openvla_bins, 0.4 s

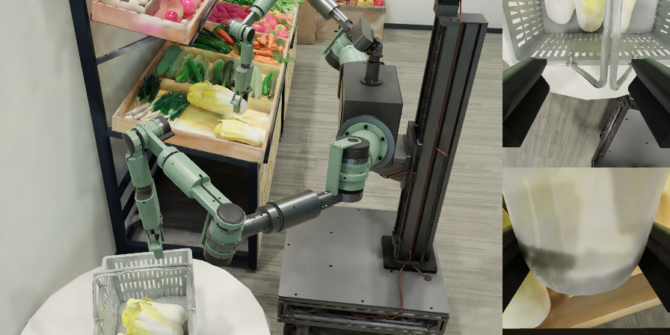R -45 -254 2241, -11 74 66, 44 -56 70, 60. L -244 211 1436, 10 82 57, -12 -56 82, 52. Camera 1407, 0 -83 -56

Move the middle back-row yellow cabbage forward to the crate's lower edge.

177 145 141 127 118 109 66 128 128 128 128 128 128 180
